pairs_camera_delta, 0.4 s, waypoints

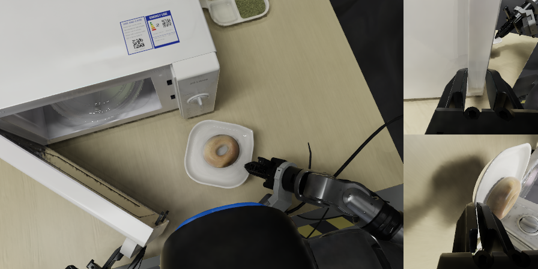R 104 71 639, -62 -12 78, -72 -33 -62, 3. L -125 215 565, 57 -74 35, 82 56 -15, 22. Camera 708, 0 -25 -97

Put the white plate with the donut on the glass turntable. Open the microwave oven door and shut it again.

R: position x=-7 y=-1 z=-1 rotation rx=-0.1 ry=-0.5 rz=-1.4 grip=-3 | L: position x=-7 y=+8 z=-4 rotation rx=+0.1 ry=+0.1 rz=+0.1 grip=-22
